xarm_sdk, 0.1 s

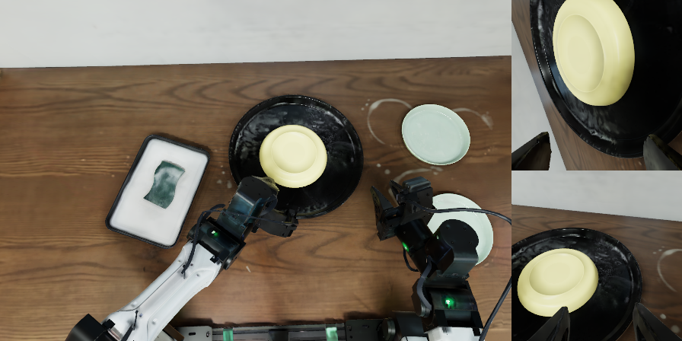R 282 -215 216, 91 25 -33, 26 -96 -1, 38. L 312 21 136, 62 -38 -69, -58 36 -73, 55. Camera 70 56 909, 35 -2 -94, -4 -100 1
right.set_servo_cartesian([282.3, -215.0, 216.1, -179.0, -71.0, 14.3])
right.set_gripper_position(339)
left.set_servo_cartesian([312.2, 21.5, 135.5, -133.4, 0.1, -121.8])
left.set_gripper_position(490)

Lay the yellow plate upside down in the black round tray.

right.set_servo_cartesian([282.3, -215.0, 216.3, -178.9, -71.1, 14.2])
left.set_servo_cartesian([308.3, 21.0, 163.6, -130.5, 0.0, -122.2])
left.set_gripper_position(499)
